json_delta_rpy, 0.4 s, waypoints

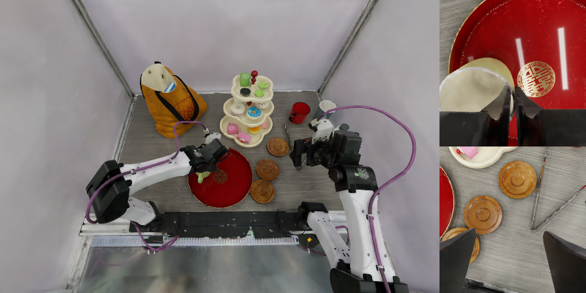R 217 -282 220, 77 21 -61, 26 -97 0, 82. L 229 71 97, 56 -10 -83, -18 -98 -1, 6. Camera -116 16 854, 50 2 -87, -1 -100 -2

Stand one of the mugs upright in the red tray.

{"right": {"position": {"x": 2.3, "y": -0.4, "z": -0.6}, "rotation": {"roll": 0.0, "pitch": -0.1, "yaw": 0.3}, "grip": 0.96}, "left": {"position": {"x": 0.3, "y": 0.5, "z": 2.6}, "rotation": {"roll": 0.1, "pitch": 0.1, "yaw": -0.6}, "grip": 0.42}}
